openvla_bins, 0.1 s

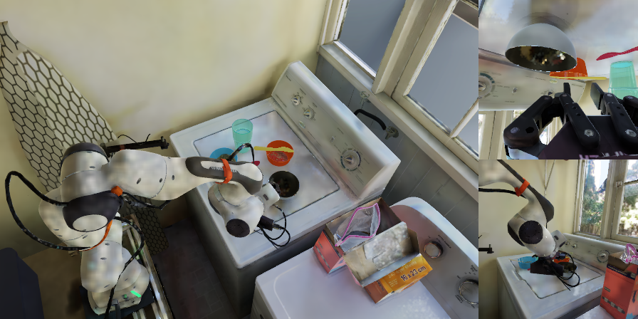R 103 76 1261, 31 -34 88, -94 -24 24, 35. Camera 1178, 0 -60 -80

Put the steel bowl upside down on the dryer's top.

128 128 128 128 128 128 102
